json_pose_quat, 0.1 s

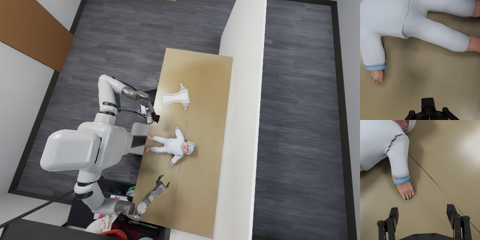R 408 -244 215, 45 48 -75, 79 -61 8, 72. L 238 229 177, 33 -53 -78, -92 -37 -14, 0. Camera 474 131 1166, -3 15 -99, 99 16 0
{"right": {"position": [0.408, -0.244, 0.215], "rotation": [0.119, -0.834, -0.424, -0.333], "gripper": 0.072}, "left": {"position": [0.238, 0.229, 0.177], "rotation": [0.129, 0.770, -0.545, 0.308], "gripper": 0.000}}

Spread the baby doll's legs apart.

{"right": {"position": [0.405, -0.238, 0.215], "rotation": [0.121, -0.825, -0.448, -0.323]}, "left": {"position": [0.236, 0.214, 0.173], "rotation": [0.131, 0.757, -0.567, 0.298]}}
